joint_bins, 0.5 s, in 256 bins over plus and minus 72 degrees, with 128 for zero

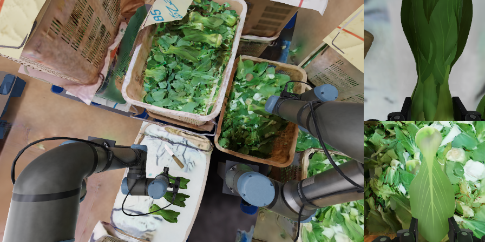R joints -102 -118 -130 -24 97 -95, 412 -576 579, 2 15 -99, 99 -13 0, 37. L joints -172 -122 -140 -12 90 11, -86 12 533, -2 6 -100, -100 7 3, 52. Camera 102 -144 1543, 16 11 -98, 17 -98 -9

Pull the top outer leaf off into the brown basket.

128 128 128 128 128 128 22 128 128 128 128 128 128 50
